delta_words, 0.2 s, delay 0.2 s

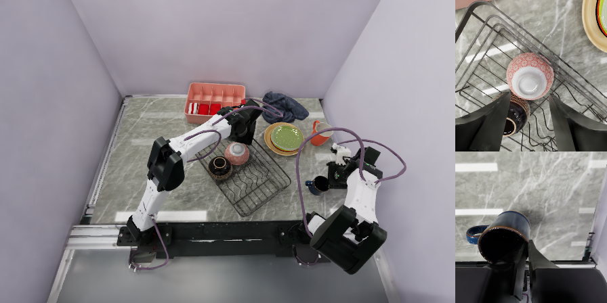R 422 759 313, 0 89 45, 100 0 1, 6. L 64 717 489, 13 86 50, 97 0 -26, 61. Camera 857, 2 86 51, 100 -2 0

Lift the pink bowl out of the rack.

R right 1 down 23 away 3 tipaway 0 close 6 L left 4 down 46 near 4 tipaway 0 close 1
